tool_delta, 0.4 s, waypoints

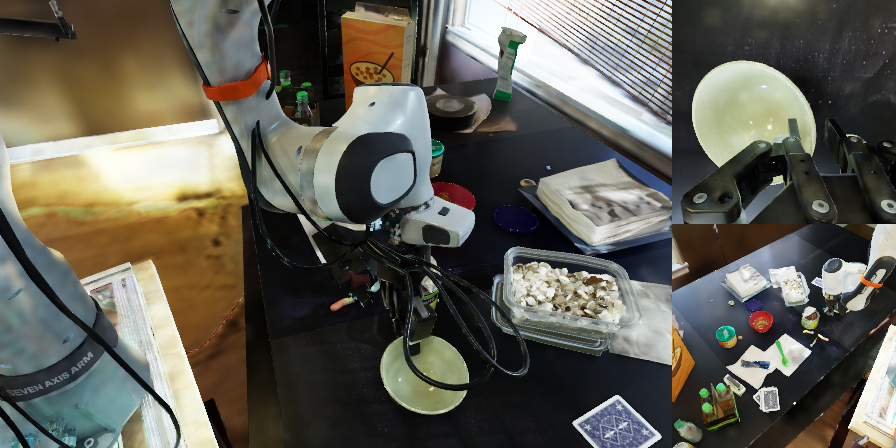R 84 495 333, 9 95 -29, -27 31 91, 28. Camera 553, -2 64 77, 100 3 0

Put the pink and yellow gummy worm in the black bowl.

R504508452500500500501
